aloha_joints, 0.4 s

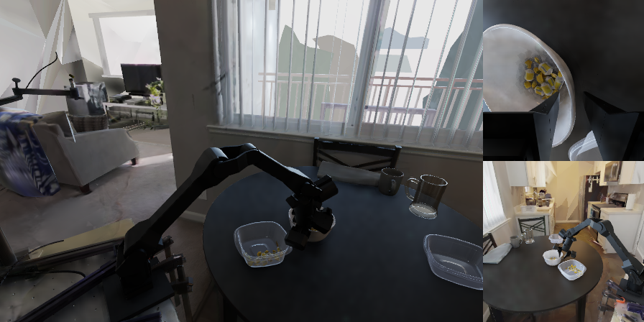R joints -13 138 101 -35 -13 55, 518 -81 59, 35 15 -92, -84 -38 -38, 30. Camera -36 -511 617, 52 75 -41, 83 -56 0
[-0.230, 2.404, 1.769, -0.611, -0.227, 0.958, 0.35]

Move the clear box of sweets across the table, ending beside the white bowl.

[-0.250, 2.304, 1.745, -0.695, -0.231, 0.938, 0.34]
